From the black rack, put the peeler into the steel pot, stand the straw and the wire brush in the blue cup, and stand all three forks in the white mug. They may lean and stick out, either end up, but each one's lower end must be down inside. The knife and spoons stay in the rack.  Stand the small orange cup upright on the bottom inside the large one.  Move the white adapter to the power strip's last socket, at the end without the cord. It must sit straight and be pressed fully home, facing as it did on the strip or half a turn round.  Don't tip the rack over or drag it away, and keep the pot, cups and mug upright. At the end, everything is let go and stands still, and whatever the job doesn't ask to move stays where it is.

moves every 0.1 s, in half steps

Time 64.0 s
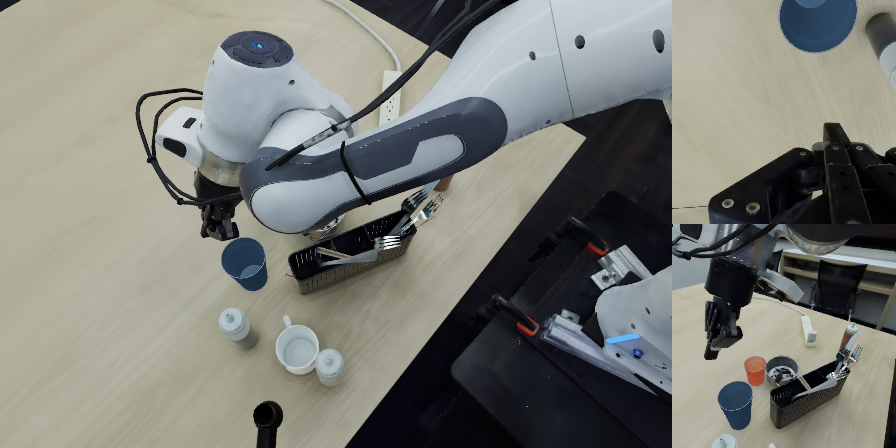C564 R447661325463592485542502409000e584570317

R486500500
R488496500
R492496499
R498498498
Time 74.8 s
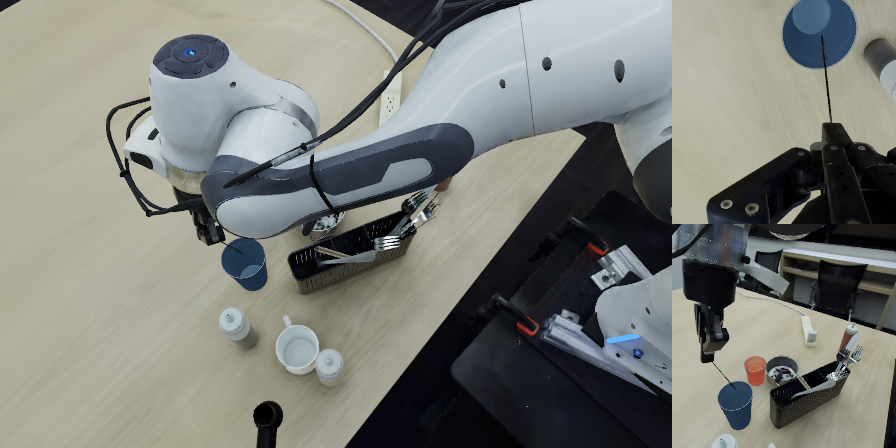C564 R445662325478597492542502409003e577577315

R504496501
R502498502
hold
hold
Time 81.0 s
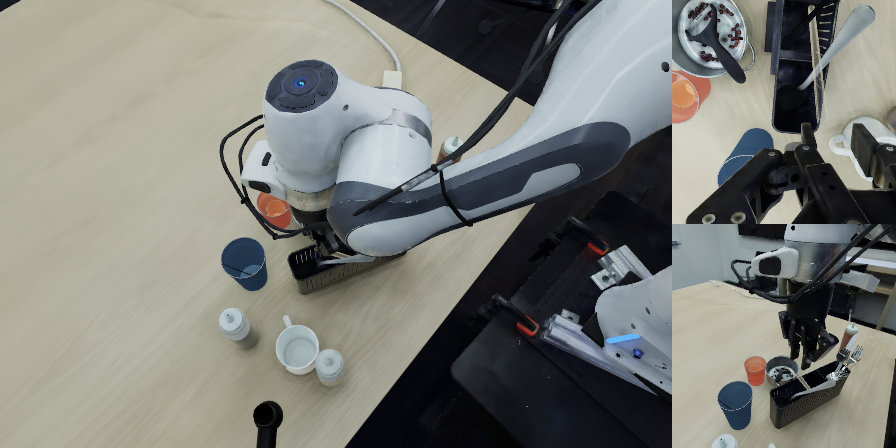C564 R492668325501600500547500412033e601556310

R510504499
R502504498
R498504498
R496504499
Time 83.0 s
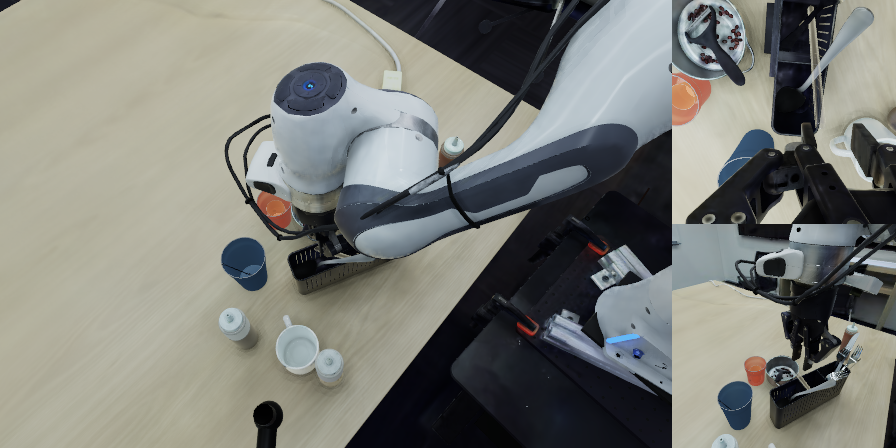C564 R492668325500600500546500411033e601556310

R497558507500510498500
R495566507500510498500
R497574505500508500500
R500570500
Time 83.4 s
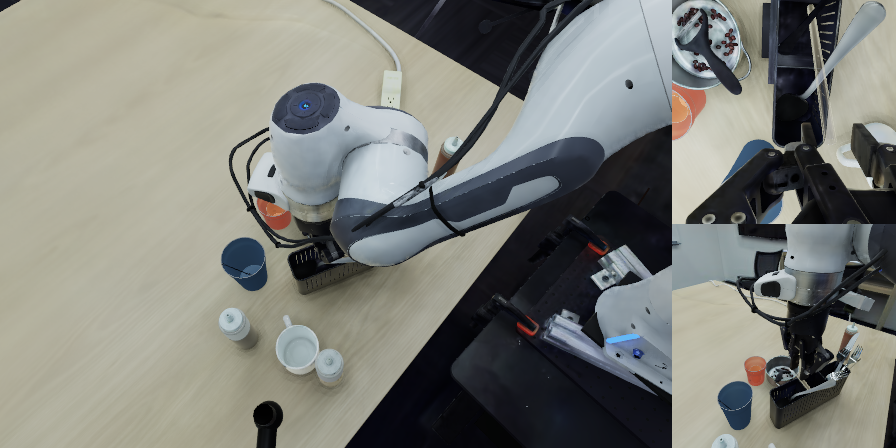C564 R492677326501600500543499409033e597558311

R502548500
R506526499
R508510501
R508500501
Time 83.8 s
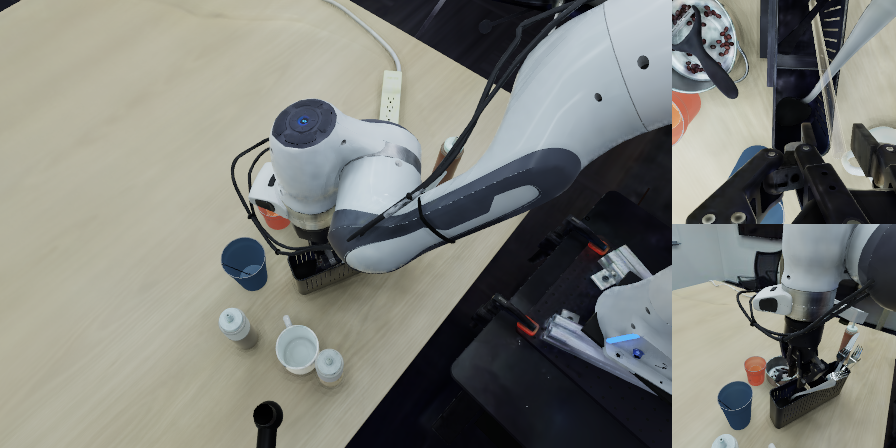C564 R491682326501600499542499409033e595560312

R508498501
R508498501
R510498500502500502468
R510498500502500500468
R510496500500500500471
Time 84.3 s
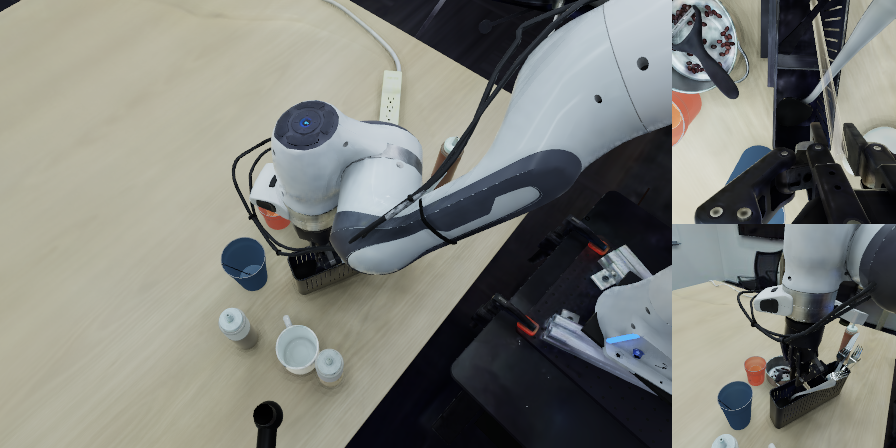C564 R491683326500600500542500409015e595560312

R508494501500500500481
R506494499500500500490
R504496499500500500491
R504498499500500500491
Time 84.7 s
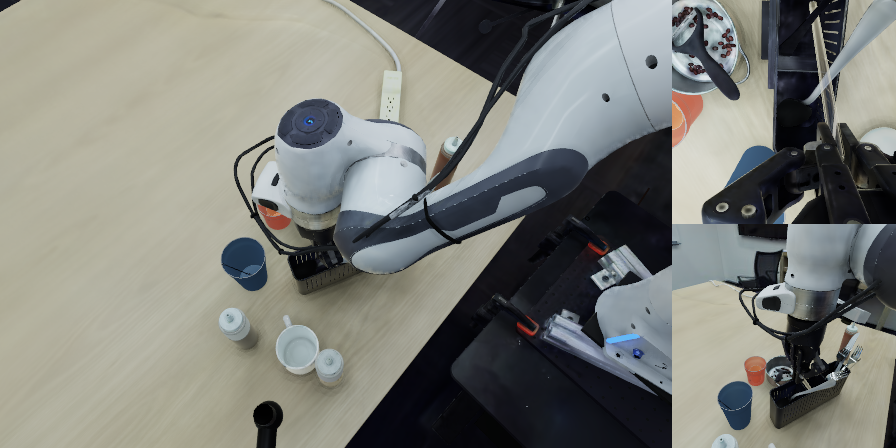C564 R492682326500600500542500409010e596559311

hold
hold
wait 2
R488464488
R472426478
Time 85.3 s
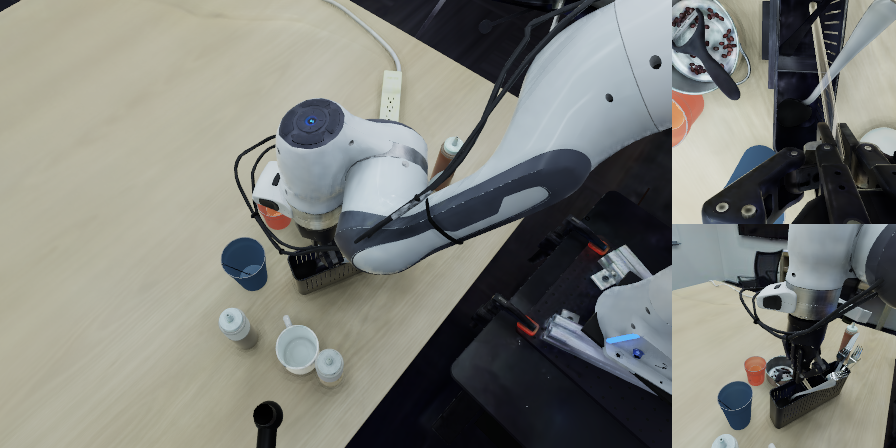C564 R492681326500600501542501409010e596559311

R454392466
R437370459
R434362461
R434362467
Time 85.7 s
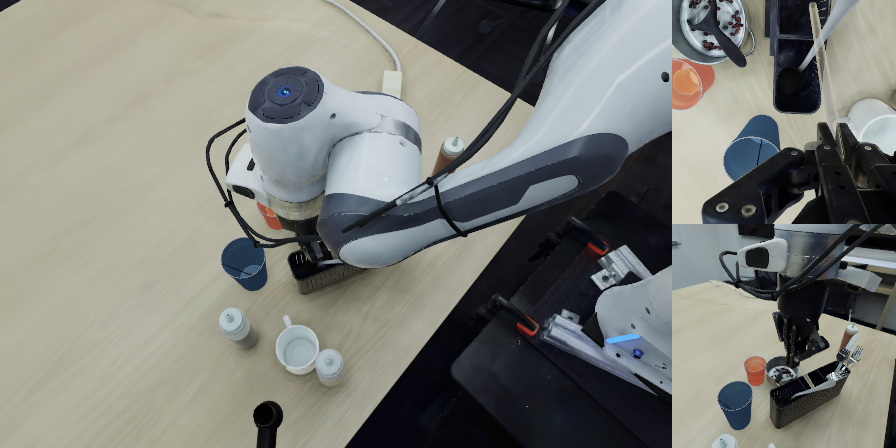C564 R486663321499600502542502409010e599557309

R418380478495500505491
R401396485494500511491
R389430488492500515491
R381460488491500518491
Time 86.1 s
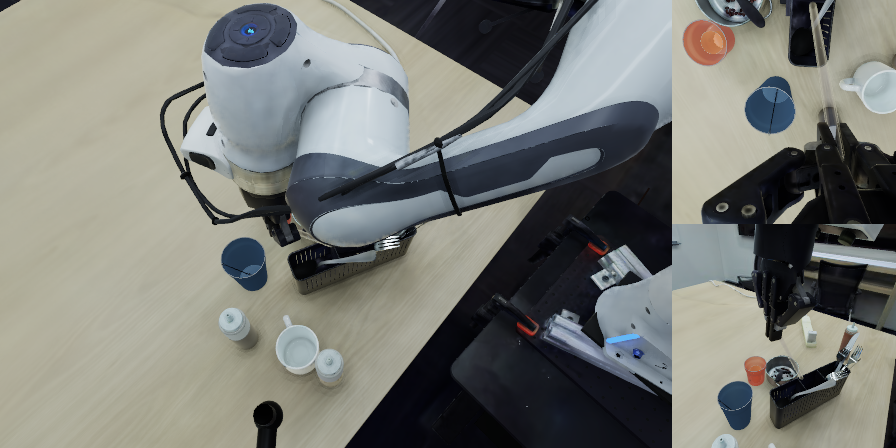C564 R475646321492600502542506409010e598557308

R383484487490500516491
R379498488491498518491
R379502490491498518491
R385502489491498518491
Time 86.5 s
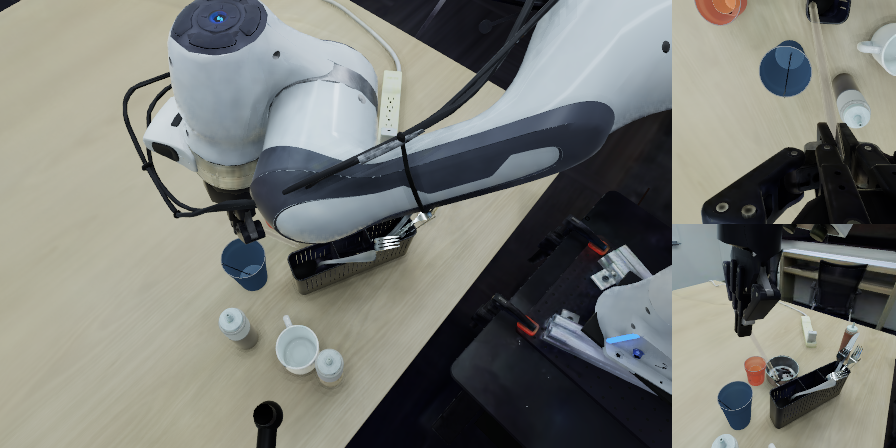C564 R463644320484599501542508410010e592561309

R398500491490498516491
R420500490492498511491
R430502492492498511491
R436504493491498509491
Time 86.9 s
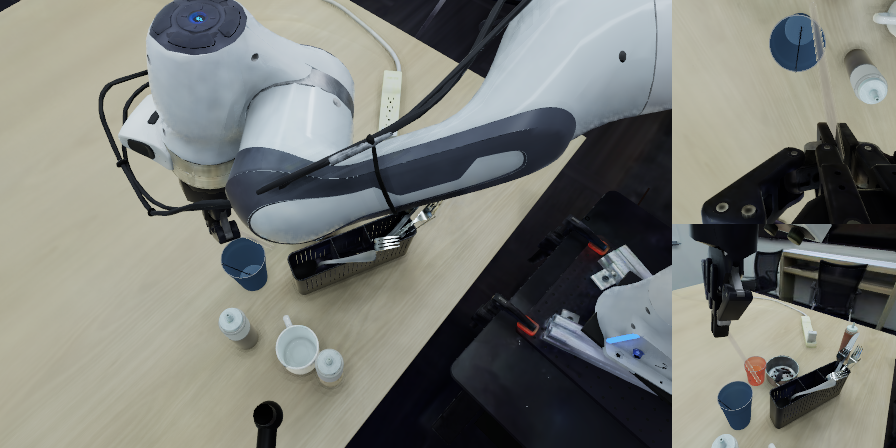C564 R455644320479598500541509409010e587565310

R439506495493498509491
R443506496493498509491
R445508496493498509491
R447508496493498509491
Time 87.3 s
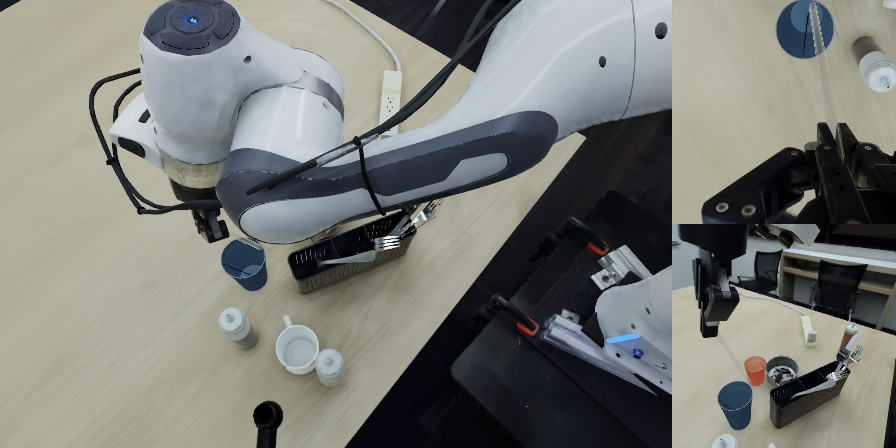C564 R451644321476597500541510409010e585567311

R449506496493496507491
R451506495493496507491
R457506494493496507491
R463506493493496505491
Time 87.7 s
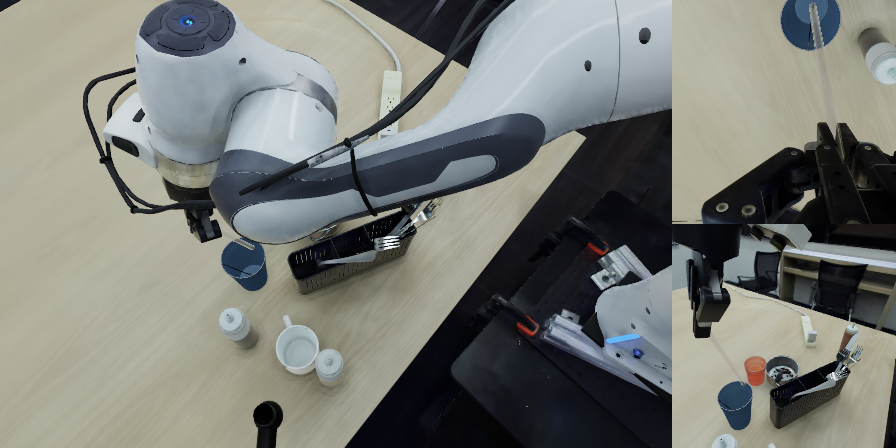C564 R448644321474597500541510409010e584568311

R467504493493496505491
R469504493494496503491
R471502492494496503491
R471504494494496503491
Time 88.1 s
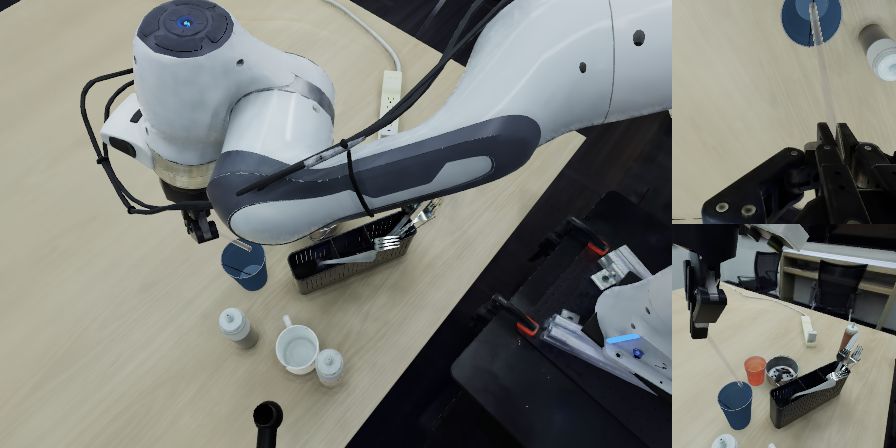C564 R447645320474596499541510409010e583569311

R475504496494496503491
R482500499
R490496501
R497494505
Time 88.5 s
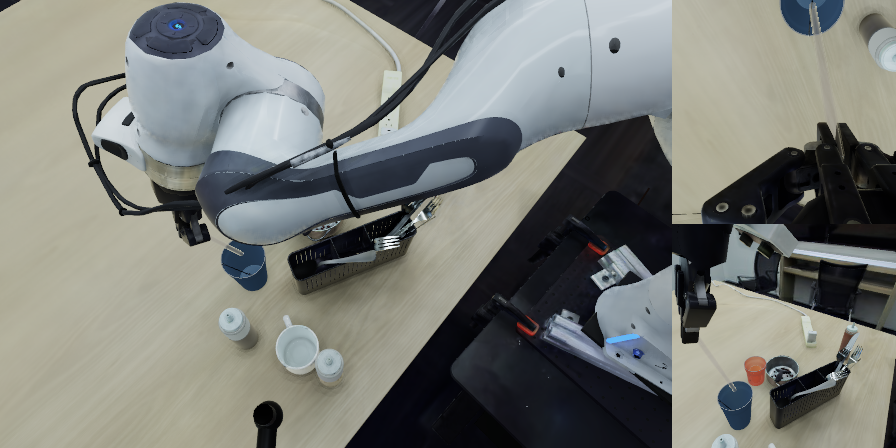C564 R443646320472596497542509410010e581572312

R503494504
R506496501
R508498499
R508500497
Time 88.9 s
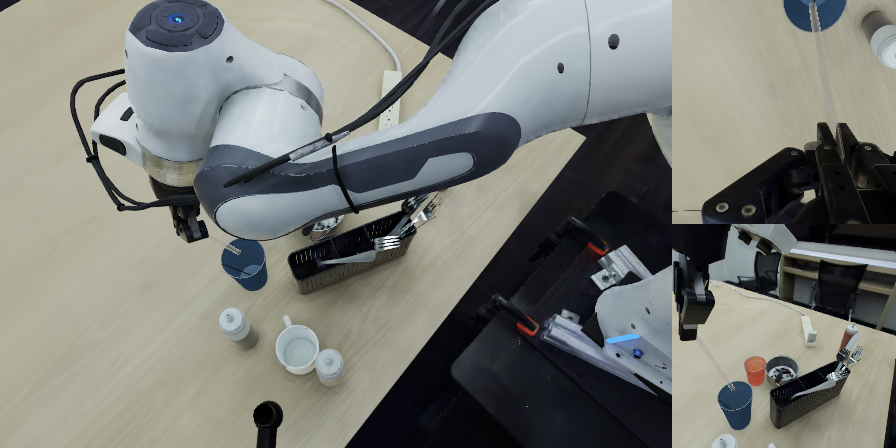C564 R443645320472596496542509410010e581572312

R508500499
R508500499
R506500501
R506500501
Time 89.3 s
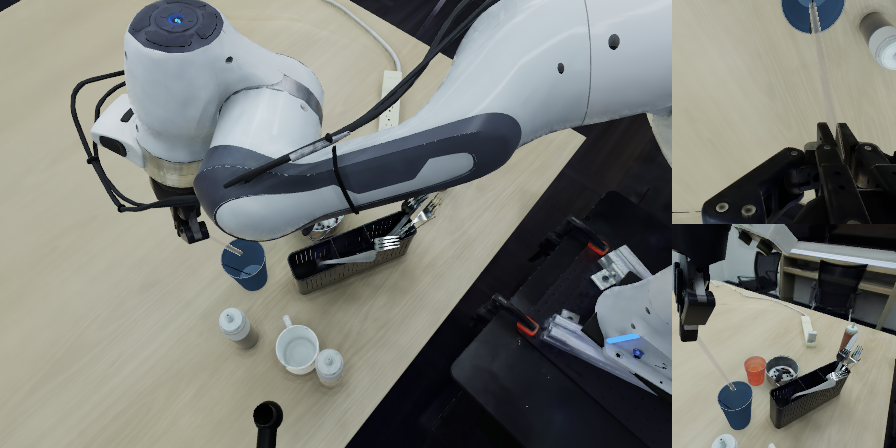C564 R443645320472596496542508410010e581572312

R506498501
R504498501
R504498501
R504498501
R504498501
R504500501
hold
R504502501
R504502501
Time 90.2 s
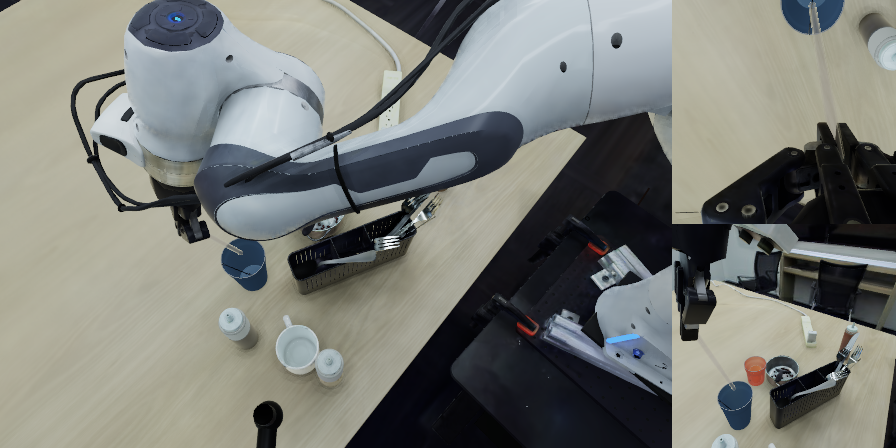C564 R444645320473596496542508410010e581571312

hold
hold
hold
hold
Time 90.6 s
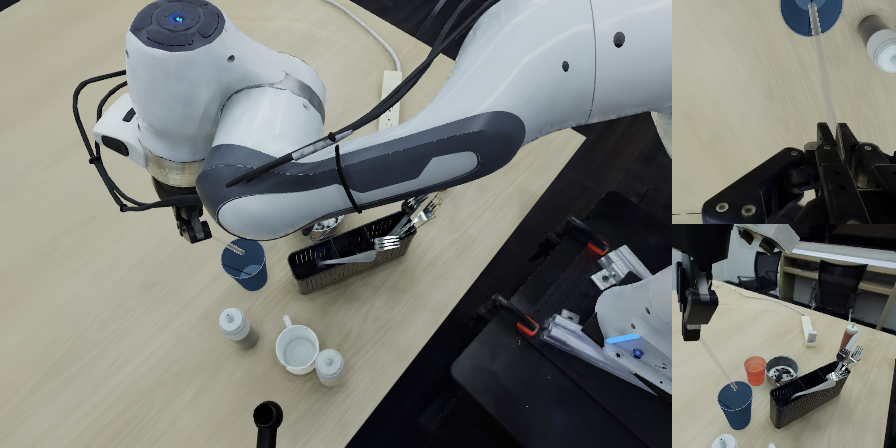C564 R444645320473596496542508410010e581571312

hold
hold
R494530503
R493560507
R489584510
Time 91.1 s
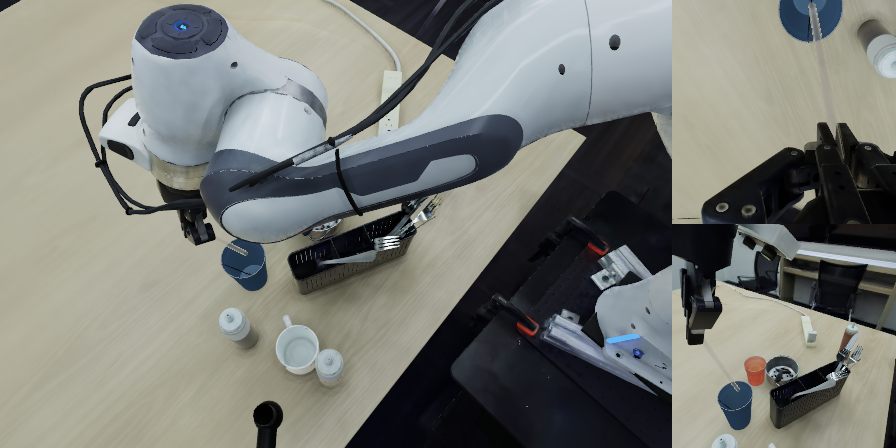C564 R445648320474596496542508410010e581571312

R485600510
R482606513
R480606513
R480602513
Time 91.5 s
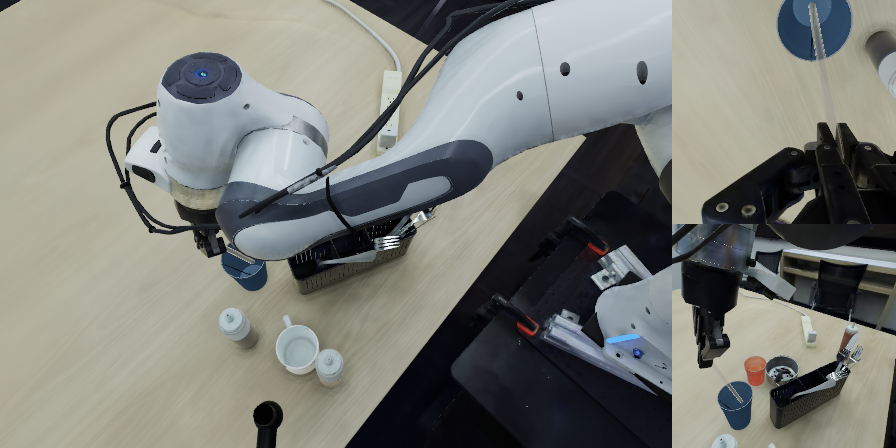C564 R445663322474597496541507409010e579574313

R479598511
R481582507
R480568503
R480544501
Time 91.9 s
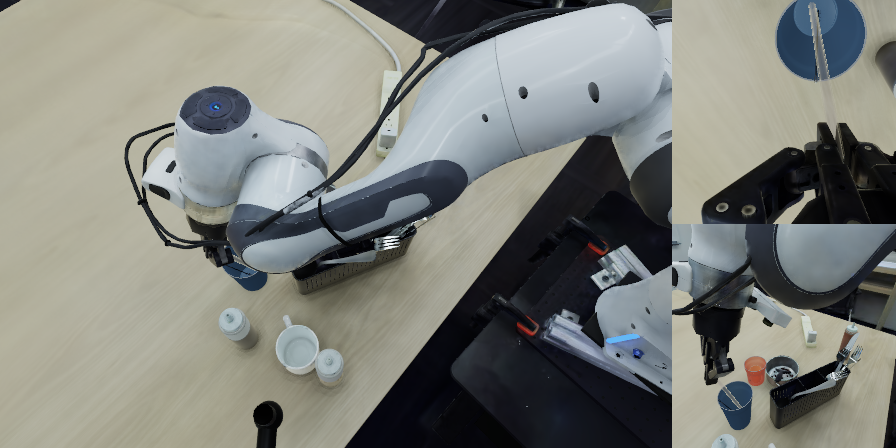C564 R445675323474597496541507409010e576578315

R482524501
R482512501
R482506501
R484506500503498504523
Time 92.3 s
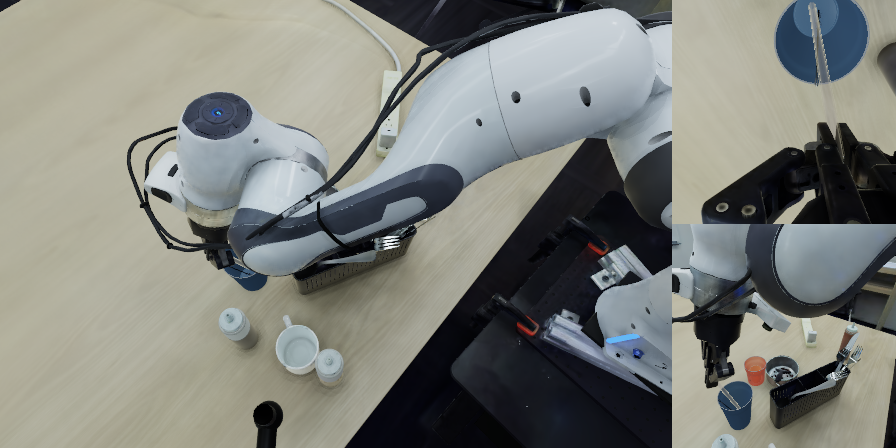C564 R445676323474596496541507409010e575579315

R484506500503498504523
R484506500503498504522
R488508500502498502513
R490506500
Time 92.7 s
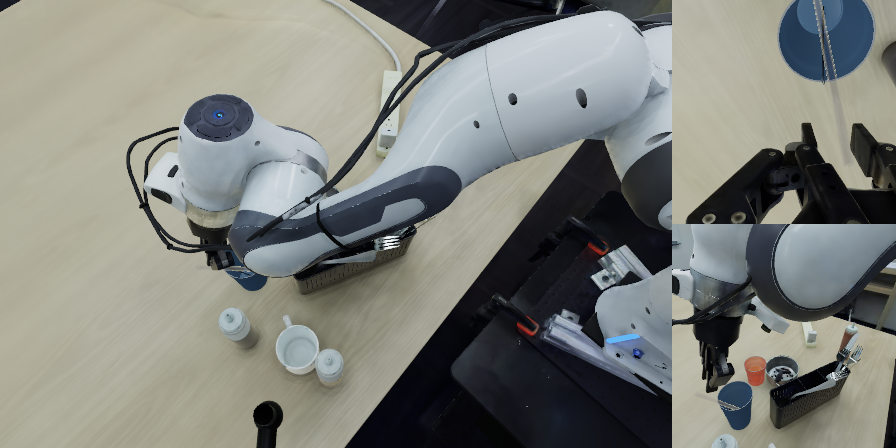C564 R444677323473596496542508409032e575579315

R492502499
R492498499
R494496499
R496498499
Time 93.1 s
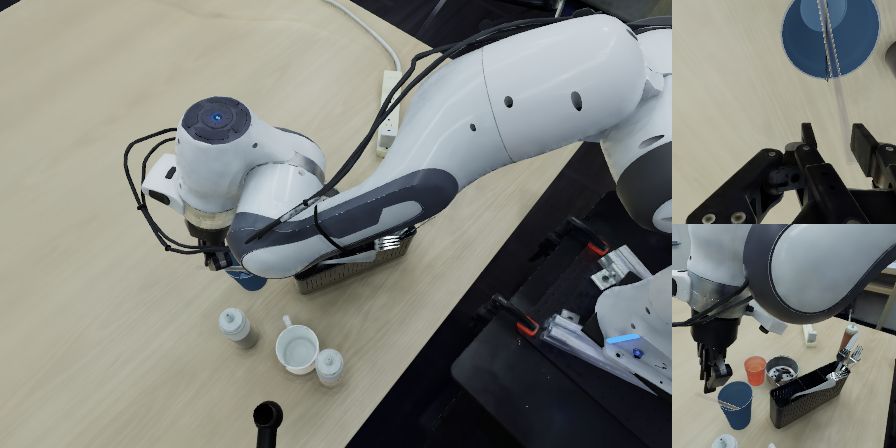C564 R443677323472596497542509410033e574580315

hold
hold
hold
R518470499
R532440497
